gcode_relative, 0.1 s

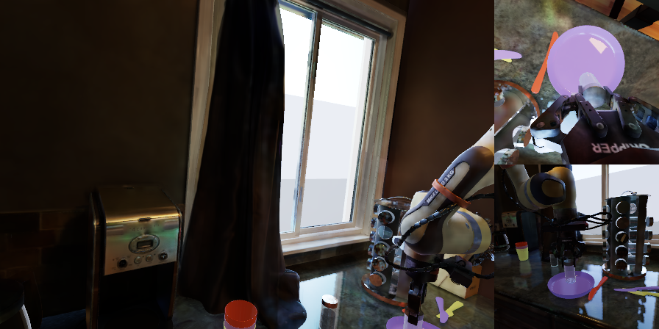R 363 -175 82, 0 -1 -100, -32 95 -1, 44. Camera 32 588 525, 86 -50 -10, -50 -86 8

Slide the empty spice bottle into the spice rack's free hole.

G91 G1 X3.3 Y0.5 Z8.5 A-2.7 B1.4 C2.0 S3.2
